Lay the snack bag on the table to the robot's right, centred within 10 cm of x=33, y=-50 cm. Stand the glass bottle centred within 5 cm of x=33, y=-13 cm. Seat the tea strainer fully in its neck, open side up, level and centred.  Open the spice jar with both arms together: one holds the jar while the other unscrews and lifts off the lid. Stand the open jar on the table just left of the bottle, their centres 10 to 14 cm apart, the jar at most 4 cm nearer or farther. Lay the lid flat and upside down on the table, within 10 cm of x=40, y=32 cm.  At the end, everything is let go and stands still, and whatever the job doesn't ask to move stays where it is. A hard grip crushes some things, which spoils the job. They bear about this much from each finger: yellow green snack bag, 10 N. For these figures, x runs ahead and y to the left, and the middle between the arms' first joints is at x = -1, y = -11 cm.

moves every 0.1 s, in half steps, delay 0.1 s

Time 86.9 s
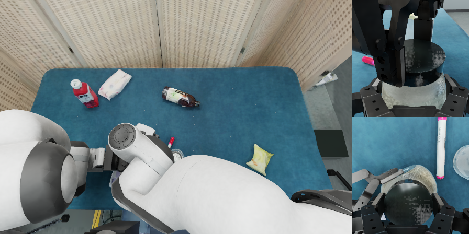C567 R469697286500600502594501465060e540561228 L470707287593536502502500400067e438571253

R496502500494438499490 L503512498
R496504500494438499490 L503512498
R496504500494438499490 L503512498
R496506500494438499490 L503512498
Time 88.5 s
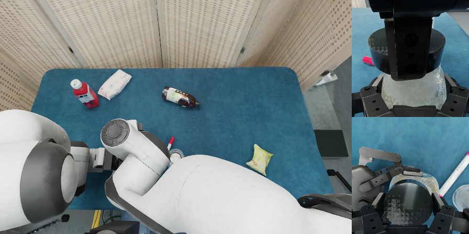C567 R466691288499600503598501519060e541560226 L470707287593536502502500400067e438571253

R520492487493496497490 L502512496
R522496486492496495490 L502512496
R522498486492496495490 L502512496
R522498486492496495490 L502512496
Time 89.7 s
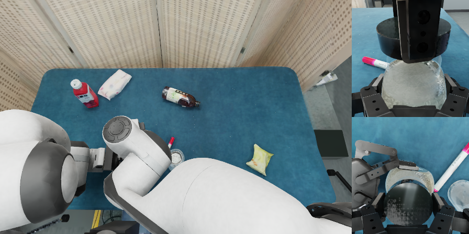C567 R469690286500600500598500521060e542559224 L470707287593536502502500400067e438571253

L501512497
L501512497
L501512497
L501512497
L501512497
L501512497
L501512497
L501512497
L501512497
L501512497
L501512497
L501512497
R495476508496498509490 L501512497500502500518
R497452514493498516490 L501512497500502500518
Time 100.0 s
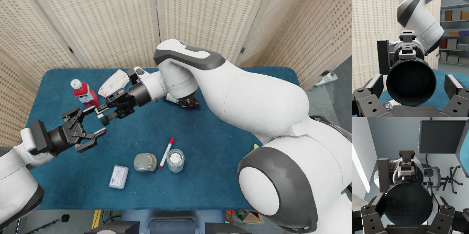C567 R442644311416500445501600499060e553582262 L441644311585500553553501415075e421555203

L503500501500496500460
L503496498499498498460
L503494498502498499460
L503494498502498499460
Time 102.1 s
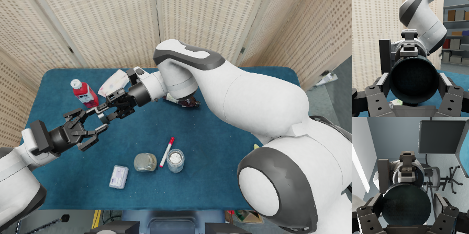C567 R441644311417501445501600499075e552582262 L442643311585499553553501415060e421555202

R503500505498502501510 L491508501
R505498508 L489512502
R505498508 L489512502497496502490
R505498508 L489512502
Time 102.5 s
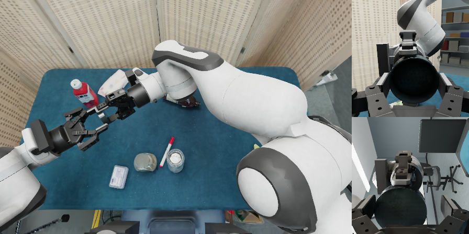C567 R441644310417500445501600499085e552582262 L442643311585498553553501415060e421555202

R504500507 L491512501
R503500505 L494512501
L497508499
L499506498
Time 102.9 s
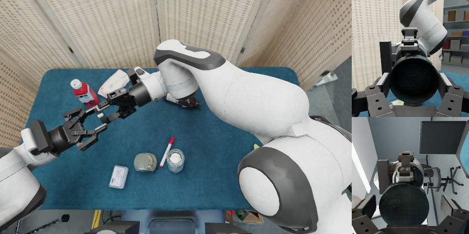C567 R442644311416500446501600499085e553582262 L441644312584499554554501416060e421555202

L499504498
hold
hold
R517500513 L480502487494502509490
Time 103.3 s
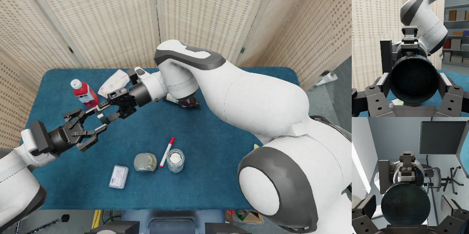C567 R442644311416500446501600499085e553582262 L441644311584500555555501416060e421555201

R538500526 L457502473489502516490
R559498538 L434510463482502528490
R575498545 L420508463479500534490
R564498535 L436498474484498527490
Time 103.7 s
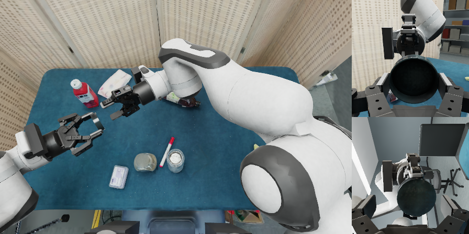C567 R447644316415499448500600498085e555582262 L433649307584514553554500416060e421556197

R564498526505494492500 L448510485481500531490
R560498517508492486500 L455530493477500535490
R555496505515492474500 L454550498474502542490
R553494498519494462500 L449560501471502544490
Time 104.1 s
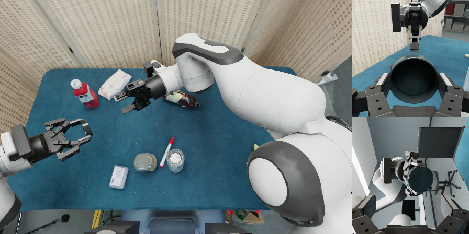C567 R455645320414502448502600501085e558582262 L426653304580531552555500416060e423556191

R551488487524496452500 L446562503471502544490
R549484481527498445500 L441566504469502545490
R549486476529500441500 L439570505469502545490
R550490474531502440500 L439574505468502546490
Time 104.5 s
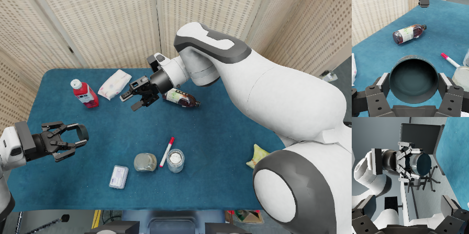C567 R462643320418524448521597513085e557575255 L417664303568558545555500416060e424556193

R551496473531504440500 L439576508468502546490
R551498473529506441500 L439576508468502546490
R554500473529506441500 L439576508468502546490
R555498475529506441500 L437578509468502546490
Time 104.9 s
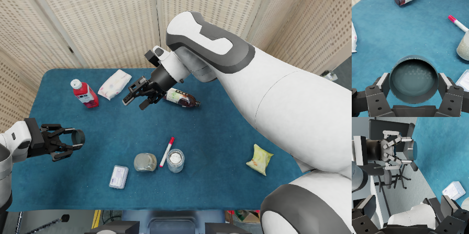C567 R468642318427551453543586527085e555567244 L408676302551579534554500416060e426555199

R556498477531508443500 L437578509468500546490
R557496478531508443500 L435578510468500546490
R557494478532508445500 L435578510468500546490
R558492480532508445500 L435578510469500545490
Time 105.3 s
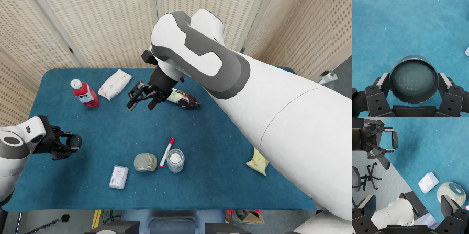C567 R474642315442572462562569537085e553561233 L399687302531593520554500416060e426555209

R558492480532508445500 L439578512469500545490
R559490482533508447500 L442578513469500545490
R558490483533510447500 L450576515475500539490
R558488483535510447500 L458572517480500532490
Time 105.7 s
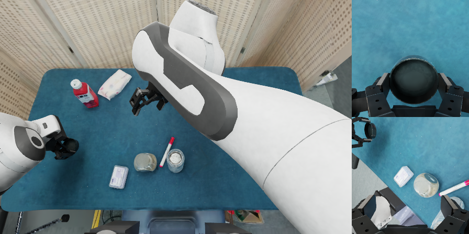C567 R480642313459587472575549544085e551558224 L392696301511599506554499416060e426556219

R558488483535510447500 L468570517488500519490
R556486484534508448500 L476566518493500511490
R542488488526508462500 L485548517497500507490
R539488490526508467500 L490544518
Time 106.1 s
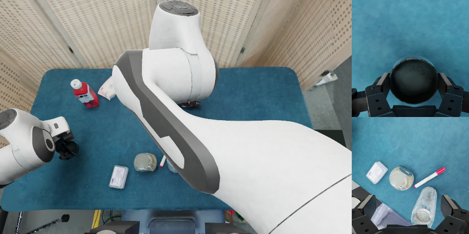C567 R486641311481597485584524549085e550556214 L388706300502600499554499416060e424559230

R539490494525508468500 L496538519
R538490497523508469500 L498536520
R531488497522508475500 L497530518
R521488499517508482500 L496528517
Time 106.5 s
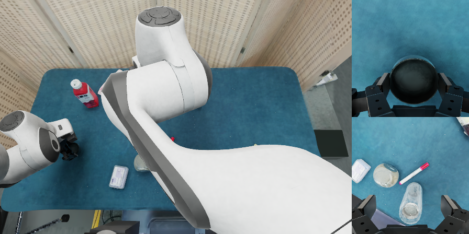C567 R490640309495600494586507550085e549555209 L387712301500600498555498416060e424562236

R517490501514506489500 L494526518
R514490503512506493500 L494522518
R512492504510506494500 L494520518
R512492504510506494500 L496518517
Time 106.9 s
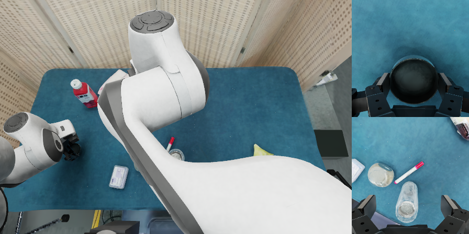C567 R491640309497600496587504550085e549555207 L387715301500600498555498417060e423563239

R512490504510506494500 L496518517
R508490502508504495500 L496518517
R504492500505504497500 L495514515
R503496498 L495510515
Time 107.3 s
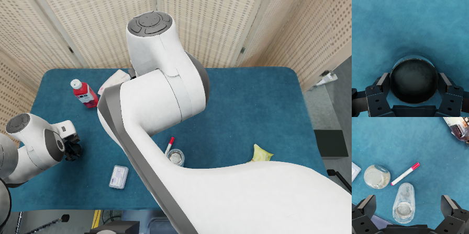C567 R492639309500600500588500548085e549555206 L387716301500600498555498417060e423564240

L495506515
L498504515
R502502503 L498504515
R500502504 L499504513
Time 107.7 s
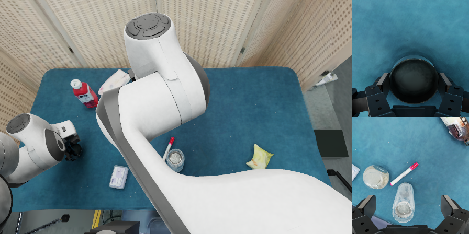C567 R493639309500600501588499547085e549555205 L387717301500600499555499416060e423564241

L498504508
R497502502 L498504504
R497502502
R497502502
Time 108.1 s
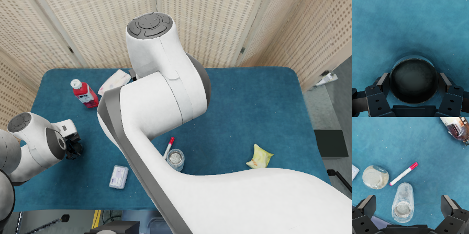C567 R493639309500600500588500547085e549555205 L387717303500600499554499416060e423565242

R497502502
R498502504
R498502504
hold
hold
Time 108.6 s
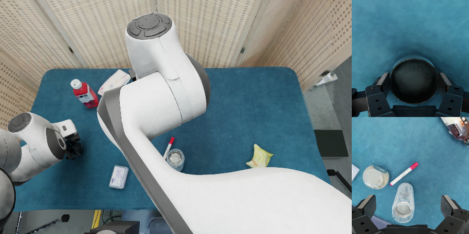C567 R493639309500600500588500547085e549555205 L386718303500600499554499416060e422565242

R498498501
R498496501
R498496501
R498496501
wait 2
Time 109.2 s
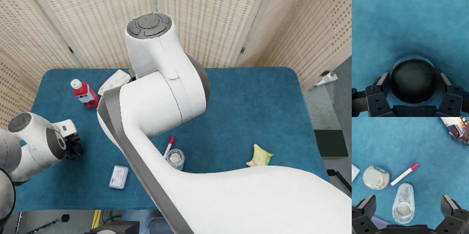C567 R492639310500600500588500547085e549555205 L386718303500600499554499416060e422565242

hold
hold
L502498499500500500520
L502498499500500500520
L502498499500500500520
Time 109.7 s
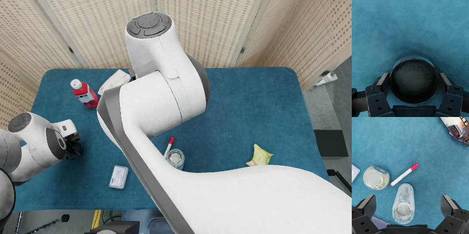C567 R492639310500600500588500547085e549555206 L386718303500600499554499416066e422565242

L502498499500500500514
L502498499500500500505
hold
hold
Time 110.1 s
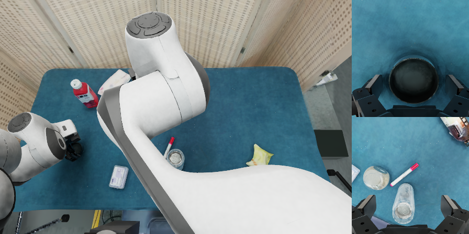C567 R492639310500600500588500547085e549555206 L387717303500600499554500416080e423564241

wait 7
L502476499
L502452499
L502412499
L500380496
L500356493
L501344490
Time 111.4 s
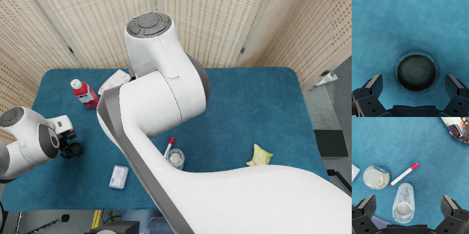C567 R492639310500600500588500547085e549555206 L386704304499600499553500415080e424560231

L504386488
L504430488
L503474489
L501500487
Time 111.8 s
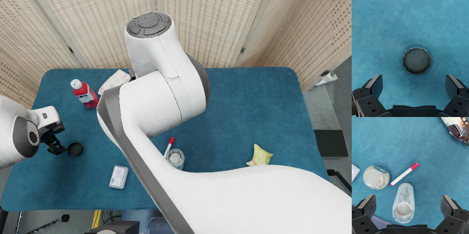C567 R492639310500600500588500547085e549555206 L387689304500600502553501415080e426556217

L498510489494496501500
L497508492496498500500
L495506496
L494504501
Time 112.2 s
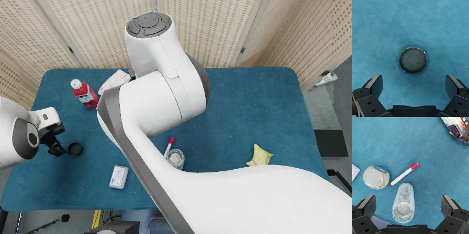C567 R492639310500600500588500547085e549555206 L387690302501600500554500416080e426556216

L494502501
L495502503
L498500504
L499500506
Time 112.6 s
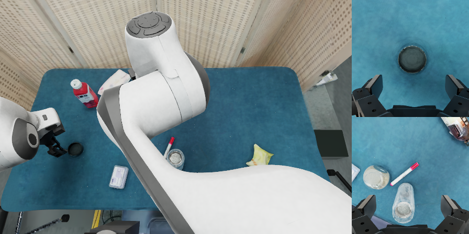C567 R492639310500600500588500547085e549555206 L387690302501600499554499416080e425556216

L497498507
L497498507
L498498504
hold
hold
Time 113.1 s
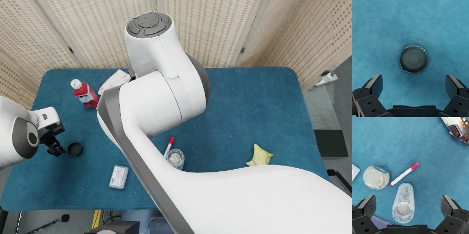C567 R492639310500600500588500547085e549555206 L386690303500600500554499416080e425556217

hold
hold
hold
hold
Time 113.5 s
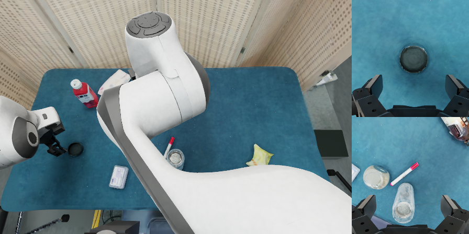C567 R492639310500600500588500547085e549555206 L386690303500600499554499416080e425556217

hold
hold
hold
hold
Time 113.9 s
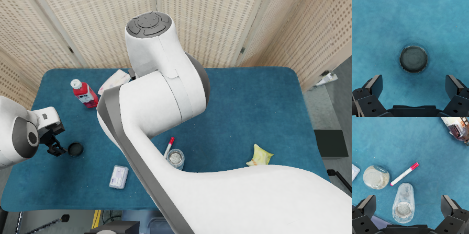C567 R492639310500600500588500547085e549555206 L386690303500600499554499416080e425556217

hold
hold
hold
hold
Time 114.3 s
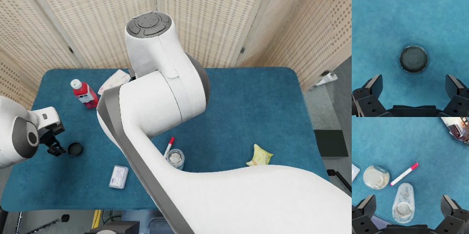C567 R492639310500600500588500547085e549555206 L386690303500600499554499416080e425556217

done
